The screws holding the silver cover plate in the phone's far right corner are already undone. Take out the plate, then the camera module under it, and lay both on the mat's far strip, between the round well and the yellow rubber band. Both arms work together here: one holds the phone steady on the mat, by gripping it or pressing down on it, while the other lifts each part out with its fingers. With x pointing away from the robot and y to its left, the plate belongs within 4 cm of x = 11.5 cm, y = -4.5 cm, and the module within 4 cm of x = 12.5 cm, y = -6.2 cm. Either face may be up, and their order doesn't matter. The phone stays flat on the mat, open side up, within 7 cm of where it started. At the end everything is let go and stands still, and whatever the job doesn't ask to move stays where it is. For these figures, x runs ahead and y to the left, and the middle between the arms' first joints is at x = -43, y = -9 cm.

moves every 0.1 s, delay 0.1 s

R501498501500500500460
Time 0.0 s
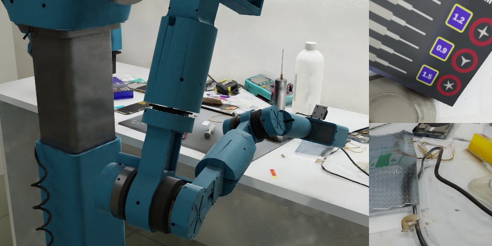C520 R585610522556537574580501440072e501592404 L434610666501600500579499439072e395584627

R501491506501499499460 L498499501
R502490506501499499460 L498499501
R502491506501500499463e522501494
R501493505501500499478e519500494
R500496504500499499493
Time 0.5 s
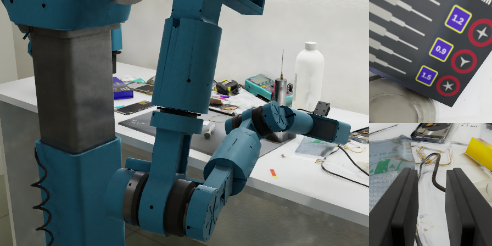C520 R587608523556537574579501439007e505592402 L434610666501600500579499439072e395584627

R499496504
R499496504
R500496503
R500496503
R499498502
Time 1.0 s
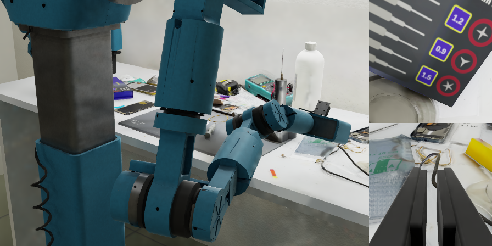C520 R587607523556537574579501439005e507592403 L434610666501600500579499439072e395584627

hold
hold
R497500506500499500500e503502502
R487501521501496503500e508506510
R472503541503492506500e514512520
R457502559504489507500e520516530
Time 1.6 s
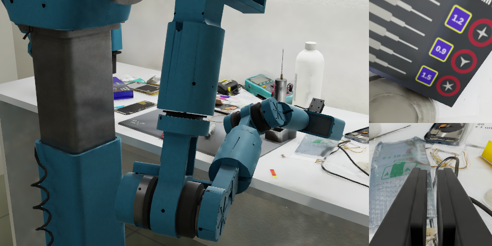C520 R578608536547537580584507446005e512596411 L434610666501600500579499439072e395584627

R443501569502486508500e525518540
R430499574501482508500e529518547
R419498574499479507500e533515553
R412499566496478504500e535512557
R409501555495477501500e535507558
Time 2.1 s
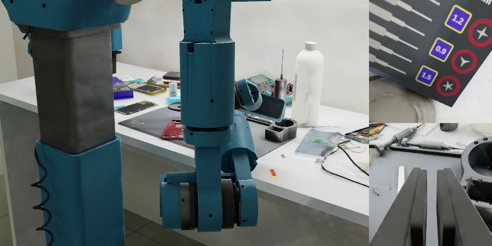C520 R536610573511545589596518479005e527602435 L434610666501600500579499439072e395584627

R413506541493477498500e534502557
R423510528492478494500e532497555
R435516517491481492500e529494551
R449519507491484490500e525491546
R463518502492487490500e520491537
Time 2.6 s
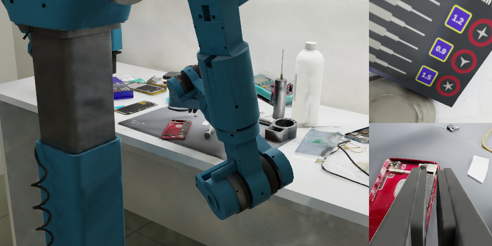C520 R501618583487560579599505512005e541602458 L434610666501600500579499439072e395584627

R477513500494491493500e514492527
R488508499497495496500e508495515
R496503500499498498500e503498506
hold
hold
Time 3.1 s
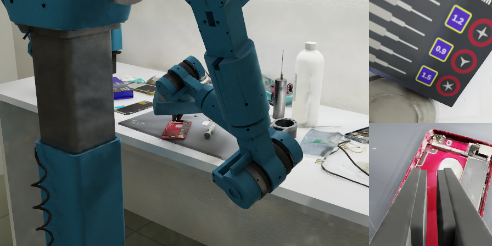C520 R496621583486565575598501518005e546600467 L434610666501600500579499439072e395584626

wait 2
L503501499e501500499
L510503495499499500500e504500498
L519504490499497500500e509499497
L527506485499496500500e513499495
L535508479498496500500e517499493
L541509473498495500500e520498492
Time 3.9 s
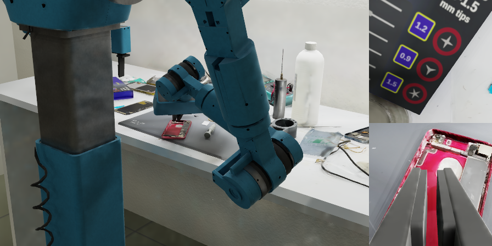C520 R496621583486565575598501518005e546600467 L445613660501600498583498444072e400583624

L546509468498494501500e523497490
L547508464499494501500e525496489
L549508459499493501500e526495488
L550508454499493501500e527494487
L549506452500493501500e528493485
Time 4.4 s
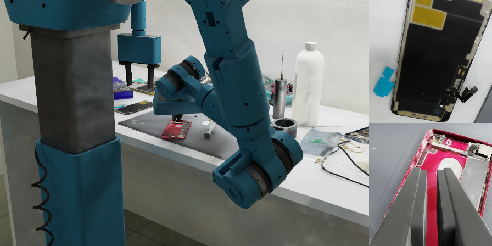C520 R496621583486565575598501518005e546600467 L471617639500600496590498457072e413581618

L544505452500492501500e527492484
L541504451501492500500e526492484
L538503452501492500500e524491485
L534502453501493501500e524490485
L529500458502493500500e521490485
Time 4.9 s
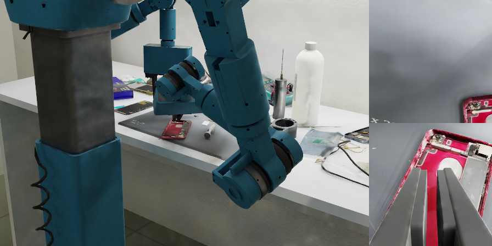C520 R496621583486565575598501518005e546600467 L493620613499600497596500473072e426577610

L524500462502493500500e518492486
L519500467502494500500e515492488
L515500473502496499500e512494490
L511500482501497499500e508496493
L506500490e505497496
